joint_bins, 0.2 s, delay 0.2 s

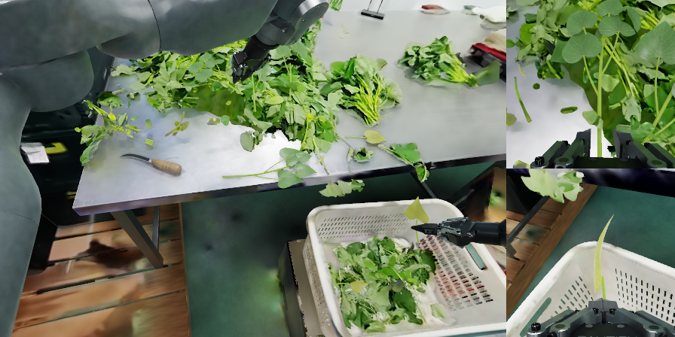R joints -148 11 88 90 63 -9 -48, 360 -456 -32, 45 52 -73, 58 -79 -21, 1. L joints 135 88 -111 -57 -163 5 -87, 692 15 194, 45 27 -85, 51 -86 0, 24. Camera 105 41 556, 62 -10 -78, -7 -100 7

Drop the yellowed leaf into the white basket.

127 129 127 127 126 132 130 4 128 128 128 128 128 128 128 63
